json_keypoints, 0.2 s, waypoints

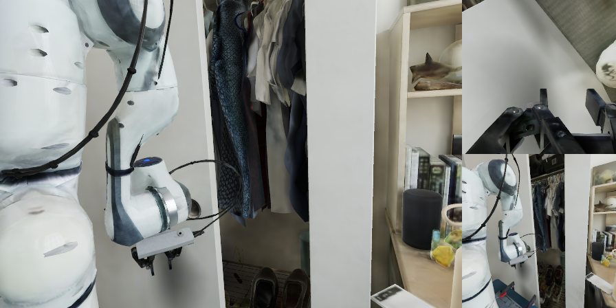R 341 165 36, 18 21 -96, -83 56 -3, 47. Camera -150 -413 481, 83 53 -17, 53 -85 -7
{"arm": {"points": [320.0, 139.5, 150.8, 368.9, 146.6, 36.5, 313.8, 183.9, 34.6]}}

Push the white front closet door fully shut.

{"arm": {"points": [315.4, 178.1, 166.4, 364.9, 179.4, 52.1, 314.1, 222.6, 50.1]}}
